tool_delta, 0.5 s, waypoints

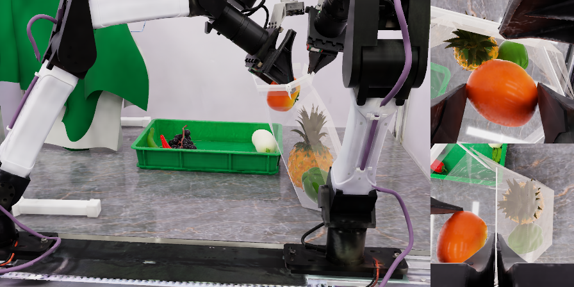R 197 202 997, -15 70 70, 98 19 2, 1. L 141 233 988, 81 58 9, 21 -15 -97, 72. Camera 489, 0 35 94, 100 0 0

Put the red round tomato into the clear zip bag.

R500500500500500500499 L517501491500506502512
